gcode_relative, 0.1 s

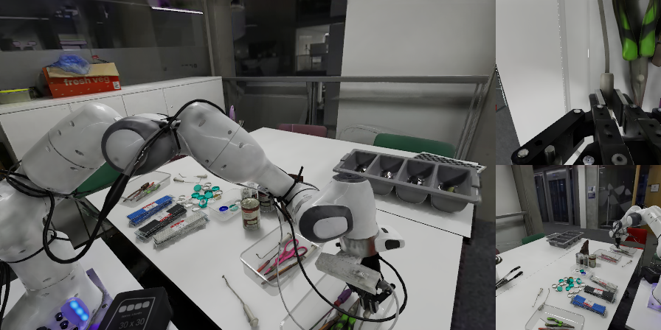R 500 -595 41, -3 -26 -96, 10 96 -26, 14. Camera 27 -674 627, 65 64 -41, 68 -73 -7

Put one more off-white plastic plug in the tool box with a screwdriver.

G91 G1 X-0.3 Y0.4 Z-0.6 A0.0 B-0.1 C-0.1 S27.9
